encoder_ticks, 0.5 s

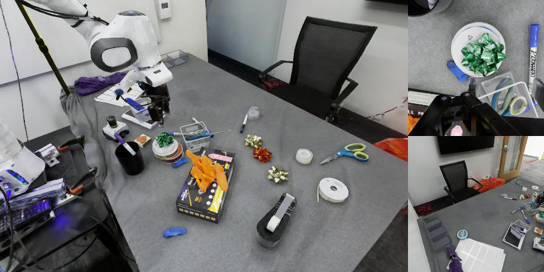R joints -31 9 13 -140 -8 153 31, 484 -151 155, 6 -4 -100, 69 72 1, 69. Camera 255 -751 616, 41 63 -66, 81 -59 -5
1699,2149,2194,456,1958,3792,2404,69

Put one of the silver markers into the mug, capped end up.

1774,2178,2198,446,1821,3864,2538,34
